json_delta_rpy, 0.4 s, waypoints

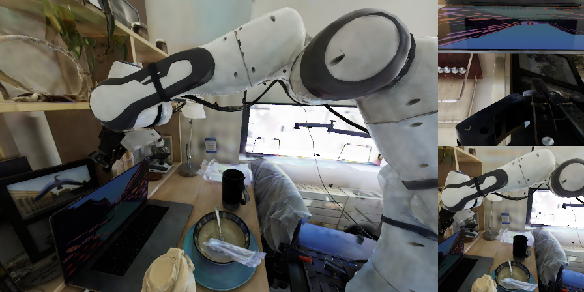R 824 11 276, 42 6 -91, -14 99 0, 0. Camera 349 313 504, 26 -92 -30, -96 -28 3

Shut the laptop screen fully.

{"arm": {"position": {"x": -63.1, "y": -8.8, "z": -43.6}, "rotation": {"roll": -0.3, "pitch": 1.0, "yaw": -0.1}}}
